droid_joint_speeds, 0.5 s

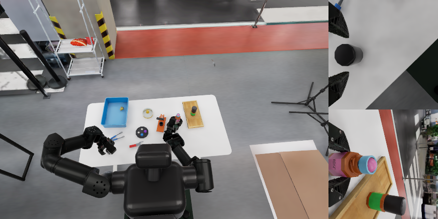R joints -19 -5 32 -69 -31 0 -54, 602 -201 27, 82 -44 -38, -47 -88 -1, 44. L joints -120 67 -157 -111 -10 -1 -46, 341 363 42, 0 0 -100, -73 69 0, 65. Camera -188 -29 1405, 54 -4 -84, -6 -100 1

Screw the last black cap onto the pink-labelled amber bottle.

[0.00, 0.00, 0.00, 0.00, 0.00, 0.00, 0.00, 1.00, 0.01, 0.01, 0.00, 0.01, -0.01, -0.01, 0.01, 1.00]
